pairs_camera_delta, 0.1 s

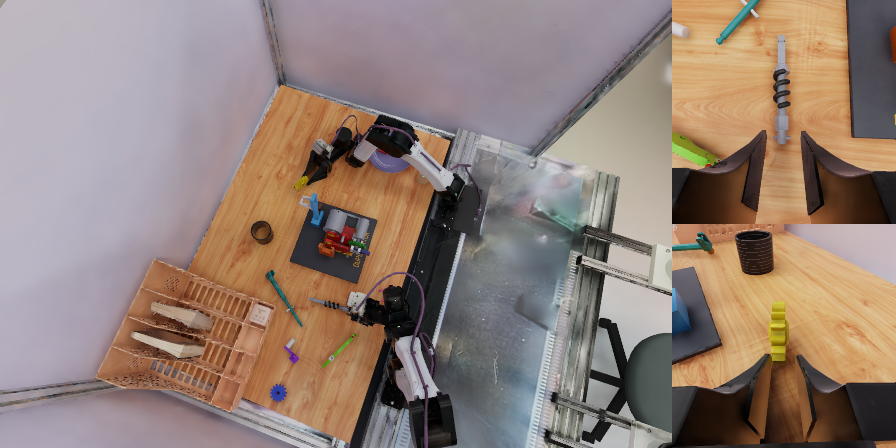R -104 -164 1446, -73 65 -23, -69 -70 21, 26. L 49 270 1263, -83 -8 55, 28 -92 28, 31. Camera 1349, 0 -30 -95

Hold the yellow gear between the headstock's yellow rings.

R: position x=+0 y=+0 z=+0 grip=-3 | L: rotation rx=+0.1 ry=+0.0 rz=+0.0
